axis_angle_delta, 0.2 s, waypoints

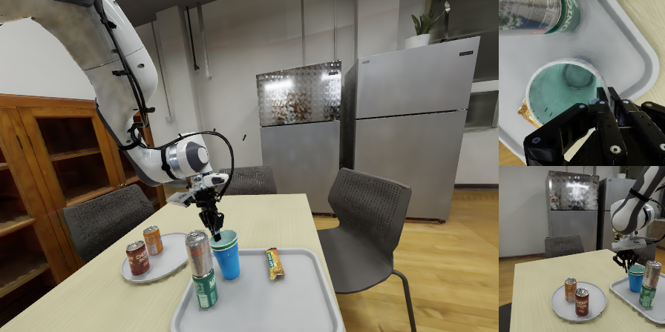R 561 -6 122, -11 -18 -98, 49 85 -21, 7. Camera 87 -302 482, 92 30 -24, 29 -95 -10

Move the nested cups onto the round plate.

position: -0.7 -1.1 0.0; rotation: 0.82 -0.17 0.55 0.4; gripper: 0.8
